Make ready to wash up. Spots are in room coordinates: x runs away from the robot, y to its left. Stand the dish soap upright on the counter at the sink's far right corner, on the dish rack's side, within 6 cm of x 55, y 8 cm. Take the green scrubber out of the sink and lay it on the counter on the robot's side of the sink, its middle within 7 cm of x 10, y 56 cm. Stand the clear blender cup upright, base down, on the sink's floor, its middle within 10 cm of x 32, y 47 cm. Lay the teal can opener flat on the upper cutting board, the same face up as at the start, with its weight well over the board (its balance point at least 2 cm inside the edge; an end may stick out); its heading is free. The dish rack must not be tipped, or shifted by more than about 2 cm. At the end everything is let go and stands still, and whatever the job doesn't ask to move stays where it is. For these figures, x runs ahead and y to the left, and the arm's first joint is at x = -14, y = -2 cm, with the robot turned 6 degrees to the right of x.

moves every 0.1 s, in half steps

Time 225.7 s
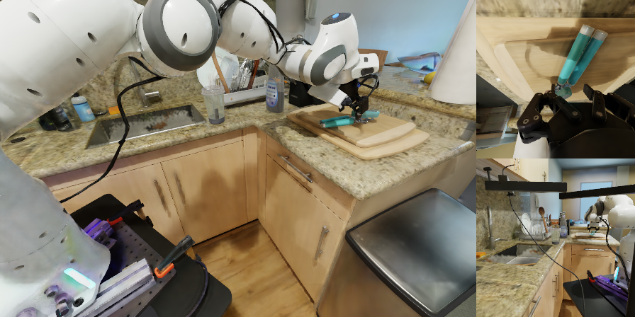C533 R602570426544585527461491592073e470499352

R437376467498498503505
R419376459495496504505
R407382451495496504506
R405386444493496503500
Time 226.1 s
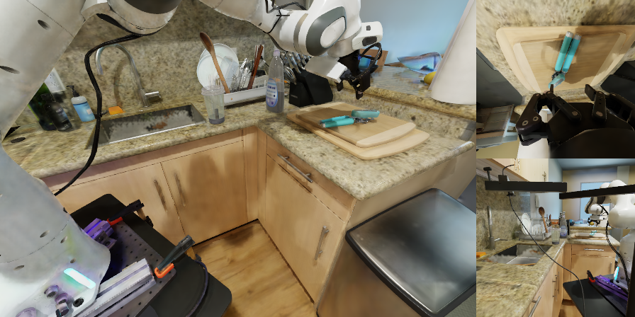C533 R595550423543586529462488592079e463480349

R407388438493496500500
R409388435491496499500
R412388434491496499506
R413388436493496500506
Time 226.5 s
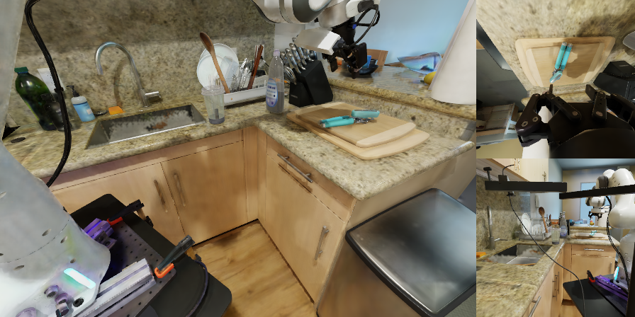C533 R584533417543586529461489591083e452463343

R418396439493498500507
R425402444493498500500
R438420453493500500500
R451436462
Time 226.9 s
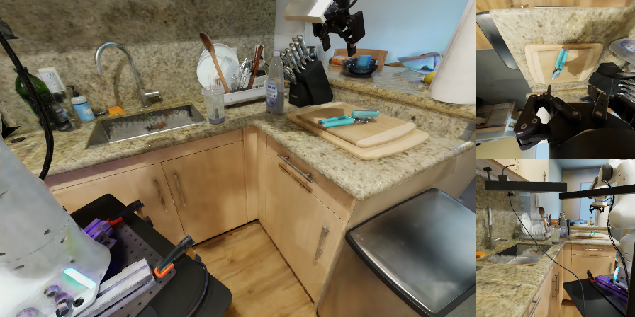C533 R573518410542586529460490591088e442452335

R468456470
R480470476
R493484483
R501492488
